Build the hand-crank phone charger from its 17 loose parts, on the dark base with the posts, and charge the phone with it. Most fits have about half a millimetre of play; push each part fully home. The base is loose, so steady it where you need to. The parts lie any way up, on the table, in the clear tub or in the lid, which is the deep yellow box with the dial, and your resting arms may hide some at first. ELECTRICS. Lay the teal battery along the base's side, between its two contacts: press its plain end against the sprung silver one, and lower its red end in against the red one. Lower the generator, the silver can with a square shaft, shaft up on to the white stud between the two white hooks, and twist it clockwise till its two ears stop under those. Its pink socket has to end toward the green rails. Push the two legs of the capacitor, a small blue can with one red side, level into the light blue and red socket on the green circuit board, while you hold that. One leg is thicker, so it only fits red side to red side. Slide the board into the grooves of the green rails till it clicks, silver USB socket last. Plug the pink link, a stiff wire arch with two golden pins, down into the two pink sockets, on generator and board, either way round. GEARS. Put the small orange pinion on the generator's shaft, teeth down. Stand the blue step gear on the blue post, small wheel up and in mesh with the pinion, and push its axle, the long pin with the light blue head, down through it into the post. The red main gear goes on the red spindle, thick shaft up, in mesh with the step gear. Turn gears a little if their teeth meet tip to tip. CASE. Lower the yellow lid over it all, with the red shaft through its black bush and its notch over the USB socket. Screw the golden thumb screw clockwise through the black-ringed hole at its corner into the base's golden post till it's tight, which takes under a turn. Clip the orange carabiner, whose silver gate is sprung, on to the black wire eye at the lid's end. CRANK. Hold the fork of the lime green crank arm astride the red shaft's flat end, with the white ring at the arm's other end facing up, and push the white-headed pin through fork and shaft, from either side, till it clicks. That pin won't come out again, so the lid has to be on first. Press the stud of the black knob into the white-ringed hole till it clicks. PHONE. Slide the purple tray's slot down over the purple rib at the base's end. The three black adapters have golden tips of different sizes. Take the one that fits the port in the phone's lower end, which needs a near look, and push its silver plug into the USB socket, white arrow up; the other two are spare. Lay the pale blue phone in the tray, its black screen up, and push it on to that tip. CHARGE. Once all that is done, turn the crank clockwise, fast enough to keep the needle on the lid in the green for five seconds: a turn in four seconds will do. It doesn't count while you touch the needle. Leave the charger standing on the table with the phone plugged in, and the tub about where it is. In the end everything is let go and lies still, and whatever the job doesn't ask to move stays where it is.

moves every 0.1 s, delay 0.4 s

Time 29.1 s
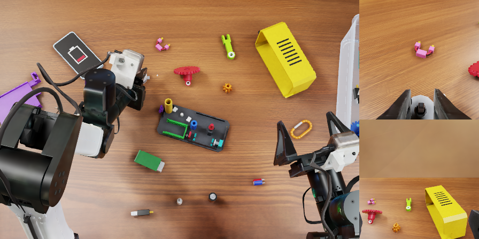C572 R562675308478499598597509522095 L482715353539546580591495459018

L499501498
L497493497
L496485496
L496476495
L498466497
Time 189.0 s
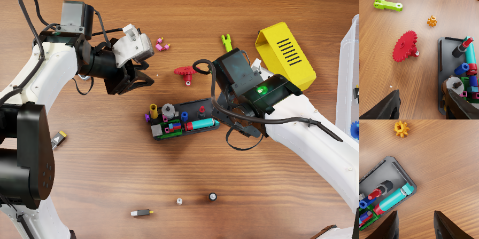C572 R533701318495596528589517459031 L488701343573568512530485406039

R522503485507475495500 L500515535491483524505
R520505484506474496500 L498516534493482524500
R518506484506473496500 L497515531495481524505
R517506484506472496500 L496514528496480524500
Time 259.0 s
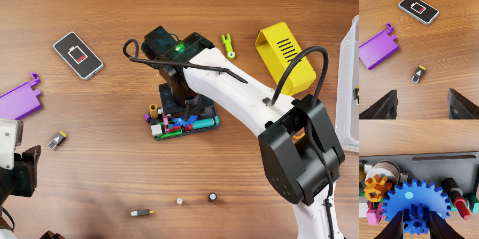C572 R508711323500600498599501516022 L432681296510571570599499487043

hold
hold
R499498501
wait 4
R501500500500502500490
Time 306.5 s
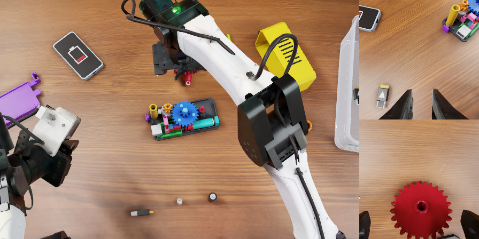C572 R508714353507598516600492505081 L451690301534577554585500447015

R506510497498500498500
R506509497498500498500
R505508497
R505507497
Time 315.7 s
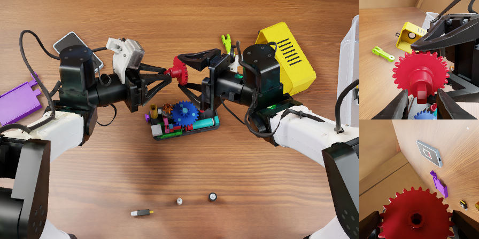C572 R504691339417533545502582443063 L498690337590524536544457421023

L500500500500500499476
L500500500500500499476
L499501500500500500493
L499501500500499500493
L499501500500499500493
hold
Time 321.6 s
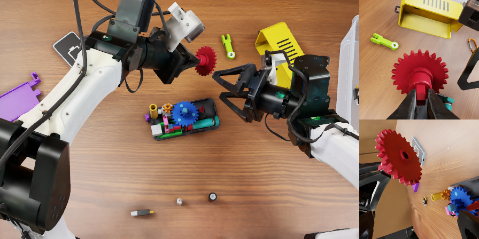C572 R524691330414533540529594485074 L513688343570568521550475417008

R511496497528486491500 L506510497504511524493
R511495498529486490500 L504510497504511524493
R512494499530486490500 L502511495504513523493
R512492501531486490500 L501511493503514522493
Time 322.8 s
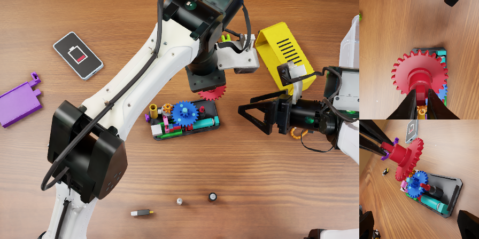C572 R539696321412537530547570554074 L519690331518598501516499401008

R509500506524489493500 L490533495499503509493
R510501506523489493500 L490524495498502507493
R512502504523489492500 L493515497499501506493
R515503504524488491500 L495512498500501505493
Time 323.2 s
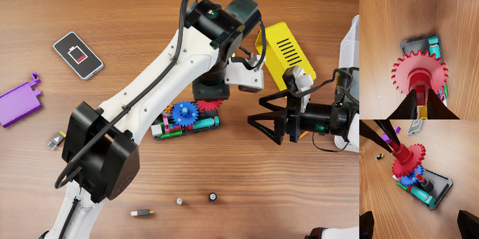C572 R544697319412538527545551573074 L519693328505600501501501400008

R514503504524488491500 L495512498500501505493
R512504506521490492500 L495511498499501504493
R509505505518492493500 L495512497499501504493
R508505503514493494500 L496510497499501504493
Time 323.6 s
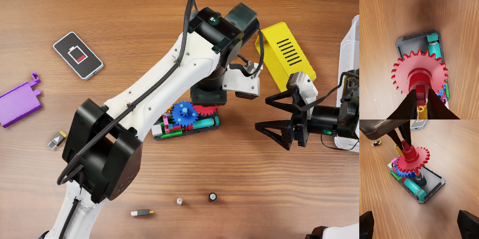C572 R547698318412540526540532586074 L517698327502600500500500400008

R507505501511494495500 L497508498499500503493
R508506501510494495500 L499504499
R507506502509495496500 L499503499
R505505504507496497500 L499502499
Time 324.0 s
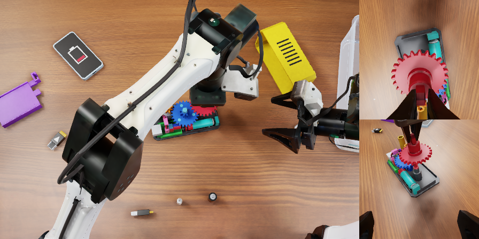C572 R550698317412541525533513594074 L517699327500600500499500400008

R504504506504498498500
R503504506
R503504506
R502503505
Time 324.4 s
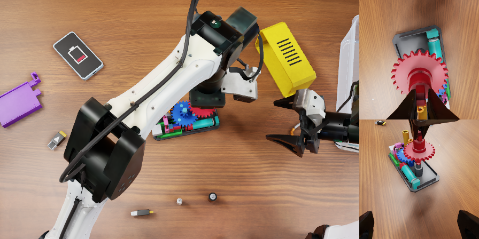C572 R552699315413541525528502596074 L516700326498600500499500400008

R502504505
R502502505
R501501504
R501500503
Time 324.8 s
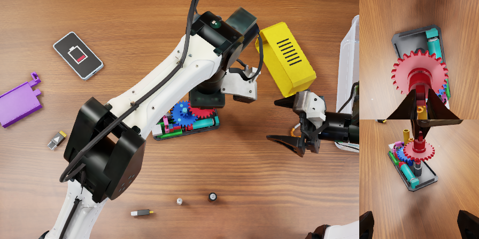C572 R552699315413542525527499596074 L516700326498600500499500400008

hold
hold
hold
hold
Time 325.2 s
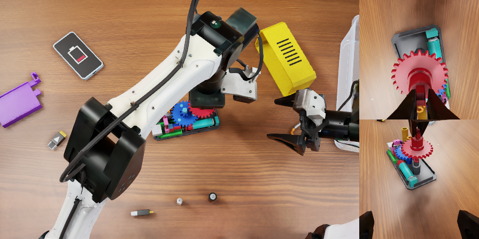C572 R553699316413542525527499596074 L516700326498600500499500400008

L501501500
L501502499500501500493
L502503499
L502504499
L503503500
L502503500
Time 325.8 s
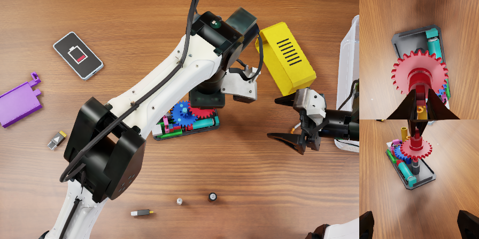C572 R553700316413542525527499596074 L516701326498600499499499400008

L502503501
L502503501
L501503500
L501503500
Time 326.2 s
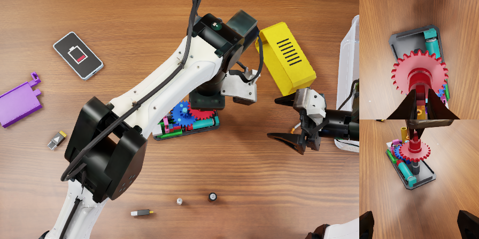C572 R553700316413542525527500596074 L516702326497600499498499400008

L501502500
hold
hold
hold
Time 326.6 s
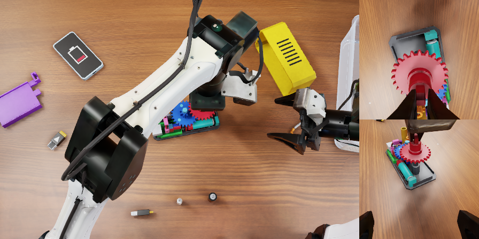C572 R553700316413542525527500596074 L516703326498600499498499400008

L500502500
L500503501501501499493
L500505500
L500504500
L500503500
L499503500
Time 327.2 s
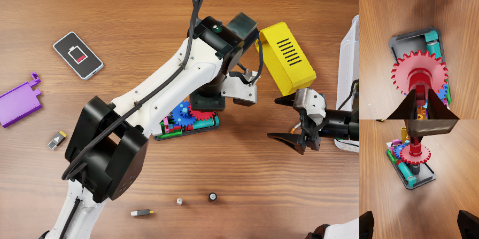C572 R553700316413542525527500596074 L517704326498600499498499400008

L499503500
L499504499500501500493
L499506499499501501493
L498508498
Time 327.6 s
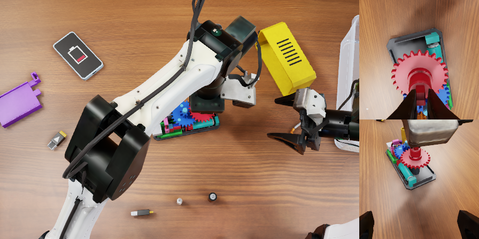C572 R553700316413542525527500596074 L517706326498600500498500400008

L498510498498501502493
L498510498
L498509498
L498509498
L498509498
L498509498
L498509498
L498509498
L498509498
L499504499499500501493
L500499500500500500493
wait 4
L500500500500500500514
L500500500500500500511
L500500500500500500508
hold
hold
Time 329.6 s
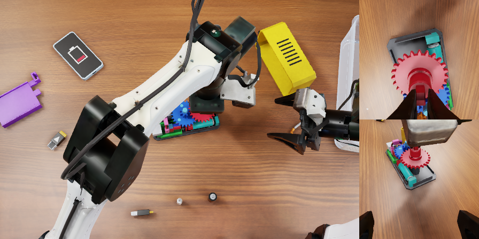C572 R553700316413542525527500596074 L516706326498600500498500400009

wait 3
L500489500
L500477500
L502478502
L505485505503500498500
L503492503
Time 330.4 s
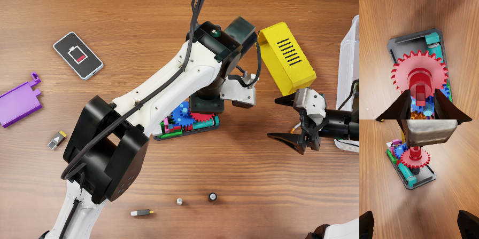C572 R553700316413542525527500596074 L516706326498600500498500400019

L502493503
L502493503
L502493503
L502494503
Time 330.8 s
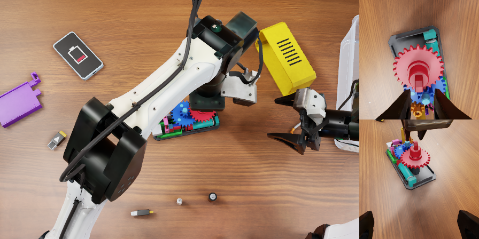C572 R553700316413542525527500596074 L516702325498600499498499400019

L501496502
L500498501
hold
hold
R501495507495500497500 L486499495501494496500
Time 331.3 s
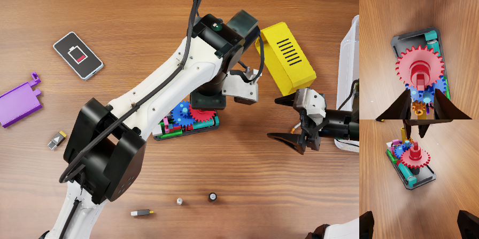C572 R553700316413542525527500596074 L517701326499600500498500400019

R502490514490501493500 L472499490502489493500
R503491516488502492500 L468495488502487492500
R503492517484503490500 L464487488504484489500
R505493518481504488500 L464488486505482487500
R505496515485503490500 L472492486503485490500
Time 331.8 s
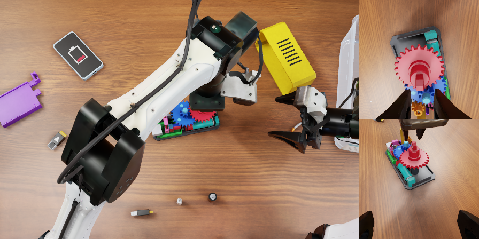C572 R553698318413544524528501596074 L515702325499600501499501400019

R507498516485504489500 L472492486503485489500
R507499517482505487500 L470495485504483487500
R505500515486504489500 L474496485502486490500
R506501514487506487500 L473493486503485489500
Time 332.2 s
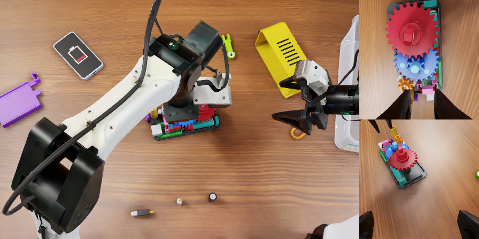C572 R555693325418554520530511595074 L503700321507599507515506401019

R507503513486509485500 L470495485504484487500
R505503511489508488500 L474497485502487489500
R506504512488509487500 L474494486503486488500
R508505514486511485500 L472496485504485487500
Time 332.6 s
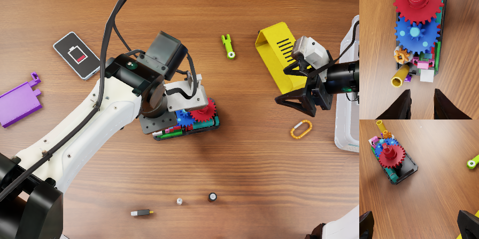C572 R557691331425564514535521591074 L494698318514598515530510405019

R506505512489509487500 L476498486502488489500
R507505513489510486500 L477496486503487488500
R509506514488511484500 L473498485504486486500
R507506512490509487500 L478499486503488489500
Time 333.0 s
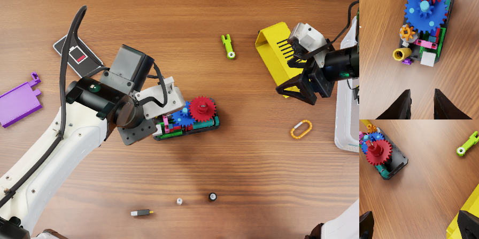C572 R559690336434574513545525586074 L484697314521595522545511411019

R508506513489509486500 L478496487504488488500
R509505515488511484500 L474498486504487487500
R507504514491508487500 L479499487503489489500
R508505513491509485505 L480498486504490488500
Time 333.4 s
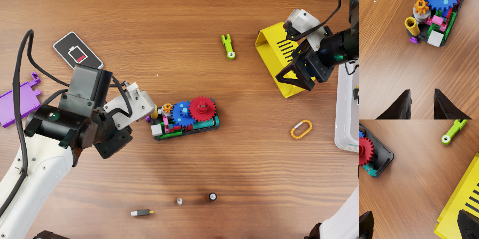C572 R560690342445583510556527579074 L473695310526592531559510420019

R510504515489511484505 L476499483504488486500
R508504513492509486500 L481500485503491489500
R508505513494510485500 L483496487505493489500
R509504510495511484500 L481495488505493488500
